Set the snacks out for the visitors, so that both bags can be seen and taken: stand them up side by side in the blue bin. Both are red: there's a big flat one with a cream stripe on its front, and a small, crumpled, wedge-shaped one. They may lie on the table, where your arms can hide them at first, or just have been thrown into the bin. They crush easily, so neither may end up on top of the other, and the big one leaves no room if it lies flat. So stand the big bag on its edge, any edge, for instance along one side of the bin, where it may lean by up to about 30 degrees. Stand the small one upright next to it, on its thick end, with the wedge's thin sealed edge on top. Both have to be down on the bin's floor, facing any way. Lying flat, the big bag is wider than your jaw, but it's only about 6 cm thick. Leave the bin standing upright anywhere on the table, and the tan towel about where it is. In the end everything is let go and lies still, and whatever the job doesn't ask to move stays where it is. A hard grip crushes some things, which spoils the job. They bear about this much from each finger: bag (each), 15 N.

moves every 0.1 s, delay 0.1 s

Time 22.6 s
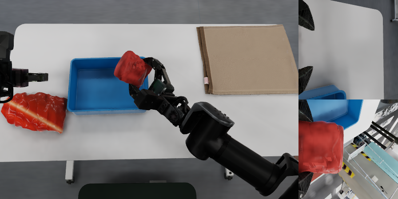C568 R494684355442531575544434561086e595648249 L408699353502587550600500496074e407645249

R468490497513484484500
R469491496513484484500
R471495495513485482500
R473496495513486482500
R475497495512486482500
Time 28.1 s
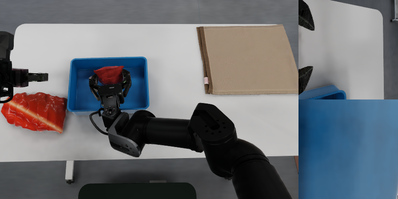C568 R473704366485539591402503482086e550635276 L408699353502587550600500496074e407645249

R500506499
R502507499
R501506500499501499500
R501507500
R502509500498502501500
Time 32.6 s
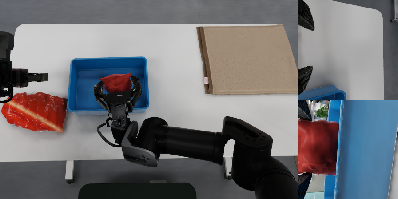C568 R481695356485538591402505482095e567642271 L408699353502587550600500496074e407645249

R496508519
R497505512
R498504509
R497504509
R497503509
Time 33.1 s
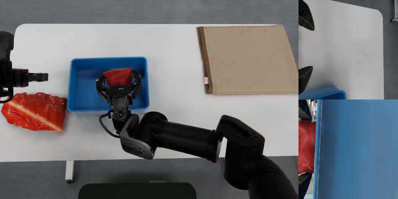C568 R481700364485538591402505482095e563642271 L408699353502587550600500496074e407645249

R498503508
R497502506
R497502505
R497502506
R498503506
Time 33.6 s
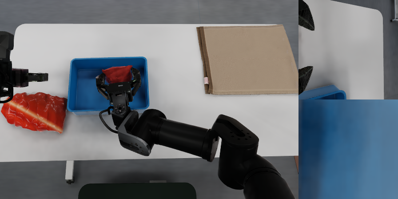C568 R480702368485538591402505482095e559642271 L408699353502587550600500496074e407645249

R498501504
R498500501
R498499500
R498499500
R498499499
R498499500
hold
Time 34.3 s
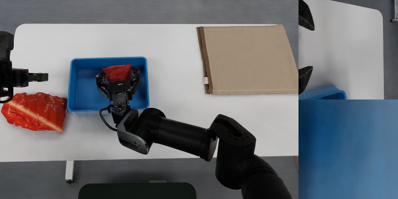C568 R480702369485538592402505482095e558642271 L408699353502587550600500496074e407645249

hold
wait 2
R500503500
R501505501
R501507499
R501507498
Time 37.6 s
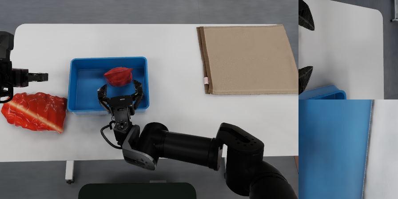C568 R482705356486538592402505483095e564645268 L408699353502587550600500496074e407645249

R501471485
R500466488
R499468493
R499475495
R500487498e505500499
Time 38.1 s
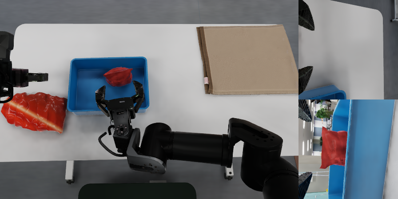C568 R483691349485538591402505482095e573641270 L408699353502587550600500496074e407645249

R499494500e502502497
hold
hold
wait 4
R513497497 L501510499
R527493493 L502519498
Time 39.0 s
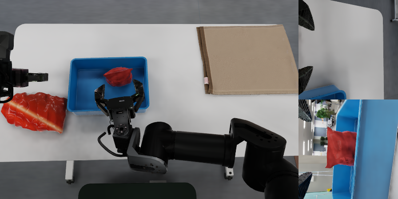C568 R484688348485537591402504482095e576641269 L408699353502586550600500496074e407645249

R542490489 L503533495
R548486485 L503539495499502500500
R553485485 L503539493e494501489
R552485485 L500534493e494501491
R552487484 L498521484
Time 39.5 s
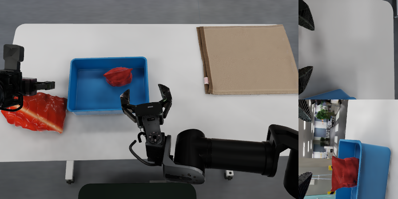C568 R507682342485538592402505482095e597634263 L409714352503586551600500495074e406647243

R552488484e547480470 L500511474
R553491484e544478465 L499503470
R554493483 L499501467
R554493484 L499502465
R554494483 L499502465
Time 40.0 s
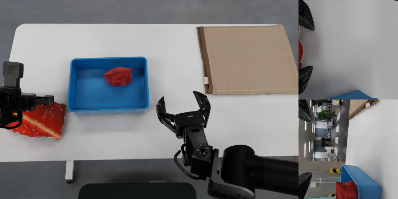C568 R534677333485537592402504482095e620622247 L408718339503586550600500495074e403650232

R555496483 L499501465e490498466
R555497483 L499501465e489495466
R545498486 L498502472
R534499489 L500502479
R516500494 L500500490
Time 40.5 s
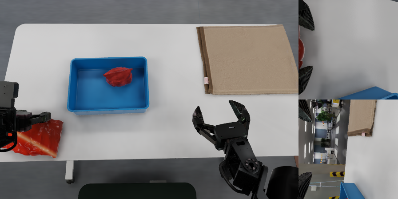C568 R559674325485537592402505482095e632605230 L408718324502587550600500495074e400650217

R505502498 L499500497
hold
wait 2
L500500495
L501500490
L501500483
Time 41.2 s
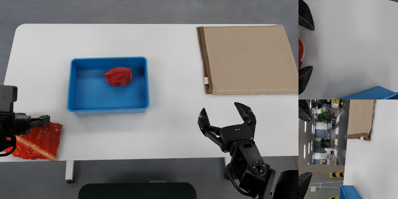C568 R562674324485537592402505482095e633603228 L408718321502587550600500495074e400650214

L502500480
L502501478
L502501478e494491477
L501502482e493490481
L499502486
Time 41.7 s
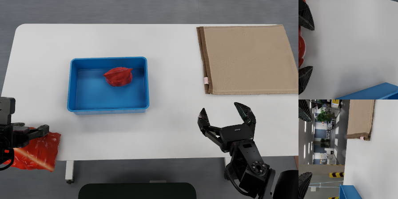C568 R562674324485537592402505482095e633603228 L408718312503586550600500495074e398648205

L500501492
L500500497
hold
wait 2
L501497506
L501494511
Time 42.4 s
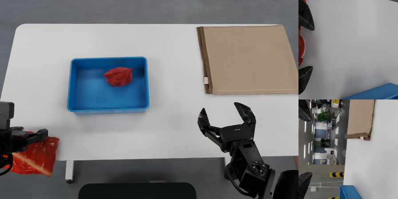C568 R562674324485537592402505482095e633603228 L408718309502587550600500495074e397647202

L501476511
L501460507
L494447503502499502500e495497510
L489445495502498504500e495497508
L466465484500494518500
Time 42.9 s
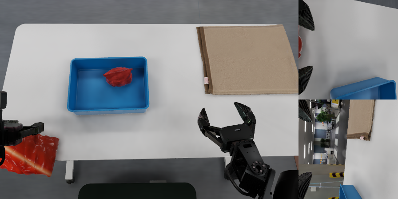C568 R562674324485537592402505482095e633603228 L409705311503587549600500495074e397647208

L451482479500491528500
L455494470498494531500e492488476
L455498467498497533500e486479468
L462501465499503534500
L470501465499506534500
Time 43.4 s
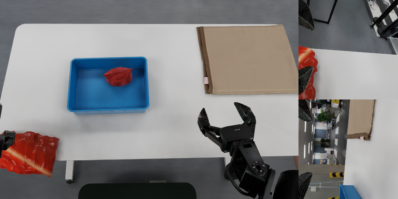C568 R562674324485537592402505482095e633603228 L382692298450572548584554507074e393641200

L483504465498511532500
L490506468499515530500e477454480
L502509469499519528500e477455489
L509512469498522526500
L521513469498526522500
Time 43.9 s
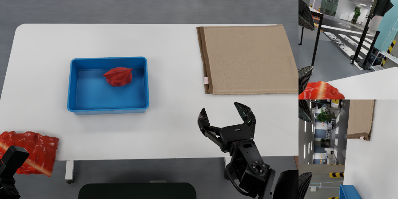C568 R562674324485537592402505482095e633603228 L373689287431534564544590500074e384624189

L528512471499528520500
L537514468498530515500e493481501
L544513466498532512500e495484499
L548513459498532508500
L549512459498532505500
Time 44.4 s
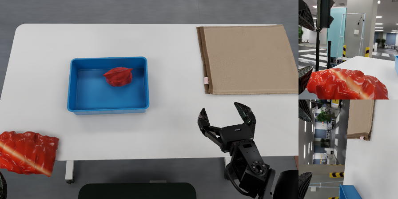C568 R562674324485537592402505482095e633603228 L390691275466511594508599491074e378611191

L536526468497523502500
L522541478497514501500e517522473
L508539491500506501500e522529471
L497535497
L497519501
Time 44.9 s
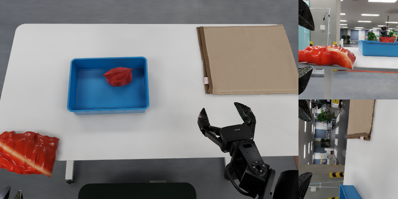C568 R562674324485537592402505482095e633603228 L406706261502512599500599488074e382616186

L498506501
hold
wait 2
L497502507499502501500
L492503514499504502500
L491502523501504502500
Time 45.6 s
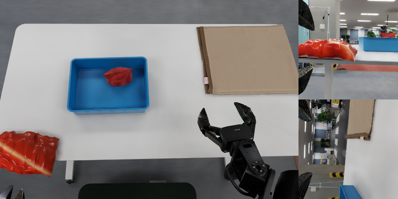C568 R562674324485537592402505482095e633603228 L406710262503513599499599487074e384620185

L493503529501503502500
L497502531
L499501531
L500501525
L500501519
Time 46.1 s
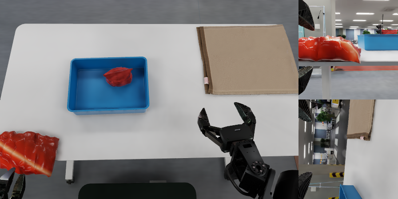C568 R562674324485537592402505482095e633603228 L404712276507513599496599488074e383622190

L500501513
L500500509
L500501505
hold
hold
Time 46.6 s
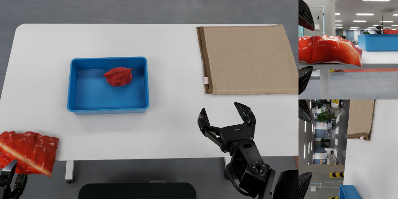C568 R562674324485537592402505482095e633603228 L404712282507512599496599488074e383624191

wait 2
L500500499500500500495
L500500500500500500495
L500500500500500500492
L500500500500500500492
L500500500500500500492
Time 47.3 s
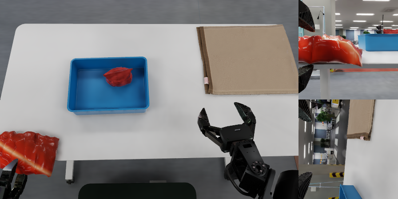C568 R562674324485537592402505482095e633603228 L404712282507512599496599488068e383624191

L500500500500500500492
L500500500500500500492
L500500500500500500492
L500500500500500500492
L500500500500500500492
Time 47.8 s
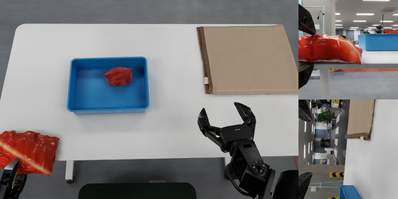C568 R562674324485537592402505482095e633603228 L404712282507512599496599488057e383624191

L500500500500500500492
L500499500500500500492
L500499500500500500495
L500499500500500500492
L500500500500499500495
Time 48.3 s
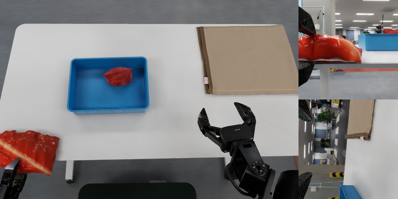C568 R562674324485537592402505482095e633603228 L404712281507512599496599488050e383624191

L500500500500499500495
L500500500500500500506
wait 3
L500498500
L500495500
L500487501
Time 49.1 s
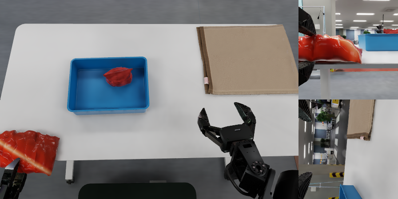C568 R562674324485537592402505482095e633603228 L404712281506512599496599488049e383624191

L500481501
L504472504501503500500
L507466507502505500500
L517464520504513502500
L526467528505520503500
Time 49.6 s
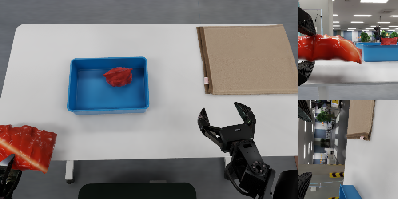C568 R562674324485537592402505482095e633603228 L406700284512511599495599489049e377613198

L530468532506524504500
L532471531507526505500
L531474529506526507500
L530476526505525508500
L532477522504525508500
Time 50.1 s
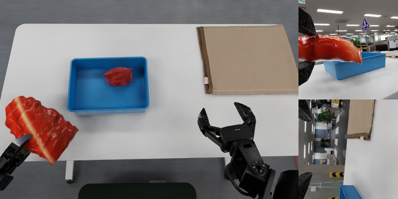C568 R562674324485537592402505482095e633603228 L423686297553506584485599503049e372602215

L531480519504524509500
L530482515503524510500
L529483513503524511500
L528486511503524512500
L527489509503523512500
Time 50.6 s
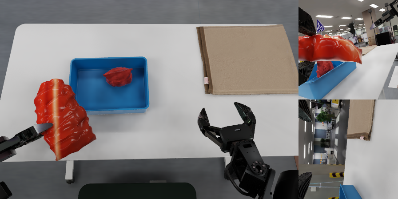C568 R562674324485537592402505482095e633603228 L440678303584515553472595517049e373593227

L525493506503523514500
L524495504503523515500
L520496503503522515500
L519496503503522516500
L516494504504521517500
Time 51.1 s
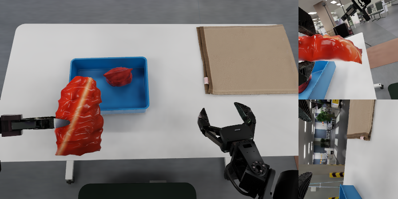C568 R562674324485537592402505482095e633603228 L452676304591537516459584535049e380580247

L514491506505520517500
L512491507505520517500
L512492507506520517500
L509493510507519518500e529473521
L507493511508519518500
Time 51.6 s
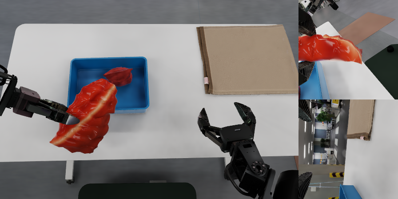C568 R562674324485537592402505482095e633603228 L459674306576565489452566558049e395564262

L507493515509518518500
L506494516509517519500
L506495518510517519500
L506495520511517518500
L507496523512517517500
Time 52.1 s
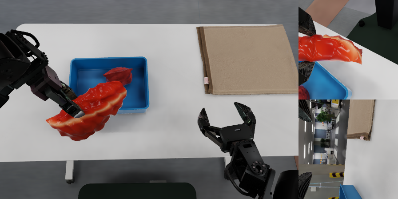C568 R562674324485537592402505482095e633603228 L461672312544588483457538582049e413552270

L508496525513516517500
L510496526514516517500
L511497527514516517500
L514498527515515516500e526498507
L517498530516515515500e521503507
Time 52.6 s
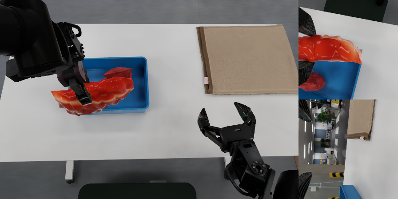C568 R562674324485537592402505482095e633603228 L465671326511599499477504597048e433545273

L519499522512512510500
L514499516509510508500
L505499509505505505500
L503499502e495504503
Le491505502
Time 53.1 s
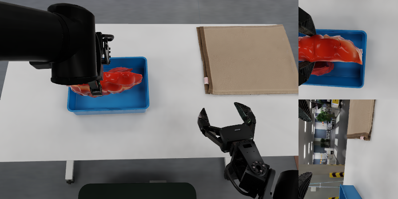C568 R562674324485537592402505482095e633603228 L471671334497599516494484599048e442546275

hold
hold
hold
hold
L499509499
L499518497
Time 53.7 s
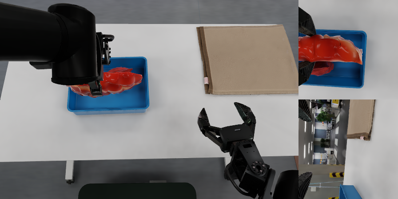C568 R562674324485537592402505482095e633603228 L471671334497599516494484599048e440547276

L500529494e488525514
L500535495e486532517
L503538496
L502537497
L501530498
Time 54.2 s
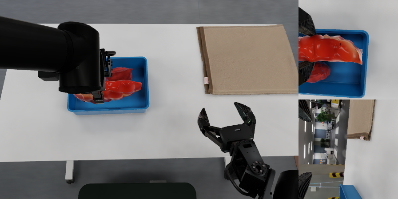C568 R562674324485537592402505482095e633603228 L471686334497599516494483598048e437559282

L500523498e490525508
L500511500e489518505
L503504498
L502500500
hold
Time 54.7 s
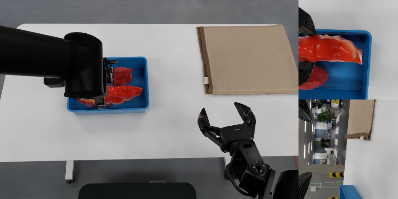C568 R562674324485537592402505482095e633603228 L471694333497599516494484599048e435567285

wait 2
L500502501
L500505500
L500506500
L501506500e492512502
L501506500e491514502
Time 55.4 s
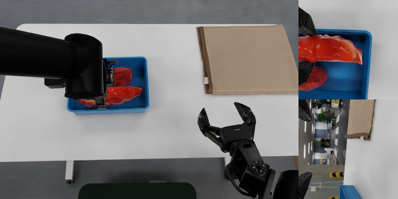C568 R562674324485537592402505482095e633603228 L471695333497599516494484599048e435568286

L500500500500500500500
L500500500
hold
hold
hold
L500501499500500500524
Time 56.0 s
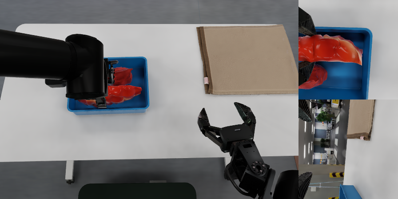C568 R562674324485537592402505482095e633603228 L471695334496599517494483598048e433570286

L500501499500500500524
L500500499500500500519
L500500499500500500508
hold
hold
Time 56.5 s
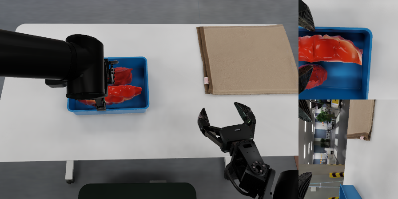C568 R562674324485537592402505482095e633603228 L471695334496598517494483598072e433570286

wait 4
L500495500
L500491499
L501485498
L502482497
L502474497e490489493
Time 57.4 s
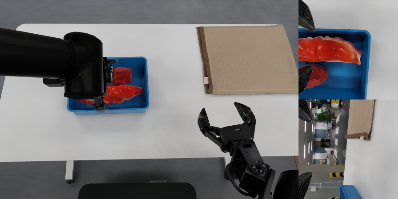C568 R562674324485537592402505482095e633603228 L471691333496599517494483598072e432567285

L502468496e488486491
L502462496
L499459495
L480461491
L464465485
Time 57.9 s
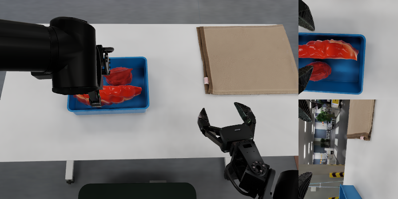C568 R562674324485537592402505482095e633603228 L469674330496599516494483598072e425558279

L450475480
L447482477
L445486475
L446486475
L457488480
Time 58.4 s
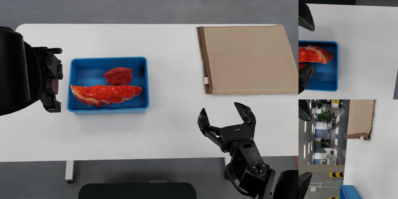C568 R562674324485537592402505482095e633603228 L443663320496598517495483598072e404551262

L469491485
L484495493
L495499497
hold
hold
